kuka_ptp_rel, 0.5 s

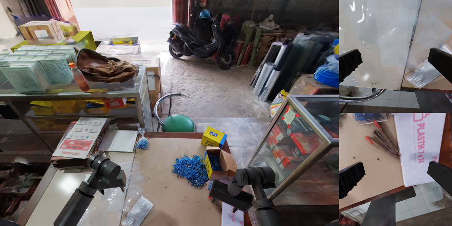R joints 96 -101 -82 -100 -20 105 30, 328 -257 99, 0 0 -100, -42 -91 0, 96. L joints 77 103 -76 -91 16 111 -36, 393 298 102, 0 0 -100, 12 -99 0, 96. Torso joints 204. Base. Camera 58 0 965, 73 1 -68, 0 -100 -1

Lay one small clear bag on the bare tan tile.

R: GRIP(96.0)
SET_base({forward 25.5, left -1.2, turn_left 0.09})
